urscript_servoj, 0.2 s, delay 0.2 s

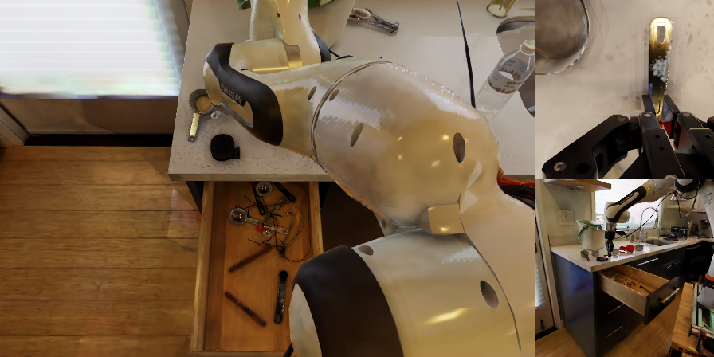R joints -10 29 9 -95 -1 123 -50, 669 -13 15, -3 4 -100, -75 66 5, 13. Camera 224 104 691, 44 -11 -89, -24 -97 0
servoj([-0.1681, 0.5080, 0.1556, -1.6608, -0.0222, 2.1492, -0.8803])
rq_move(216)

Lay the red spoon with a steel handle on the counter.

servoj([-0.1553, 0.5071, 0.1415, -1.6619, -0.0677, 2.1710, -0.8640])
rq_move(163)
